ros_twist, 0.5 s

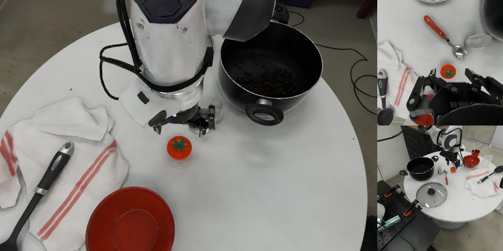R 675 -57 62, -1 1 -100, 10 99 1, 88. Camera 903 -43 549, -45 1 -89, 2 100 0

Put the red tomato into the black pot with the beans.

twist: {linear: {x: 0.002, y: 0.000, z: -0.042}, angular: {x: 0.00, y: 0.00, z: 0.00}}
gripper: {position: 0.088}
